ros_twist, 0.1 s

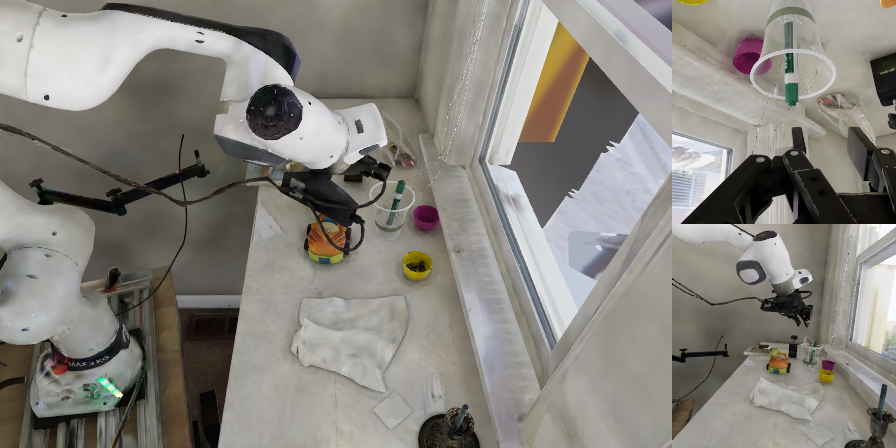R 579 16 206, 58 40 -71, -56 83 0, 38. Camera 300 -603 742, 22 67 -71, 95 -32 0

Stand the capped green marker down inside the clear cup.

twist: {linear: {x: 0.000, y: 0.000, z: 0.000}, angular: {x: 0.00, y: 0.00, z: 0.00}}
gripper: {position: 0.037}
